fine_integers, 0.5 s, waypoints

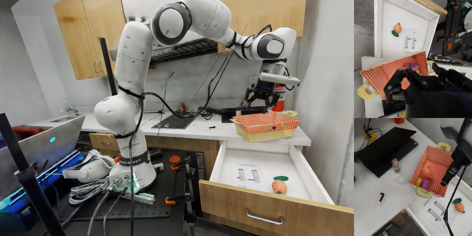R 572 170 365, -29 7 -95, -95 12 30, 71. Camera 268 -541 573, -11 96 -27, 99 8 -13
57216,17017,36502,19345,-22122,-3679,7135

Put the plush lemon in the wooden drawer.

57737,27269,35362,20767,-19880,-4538,7140
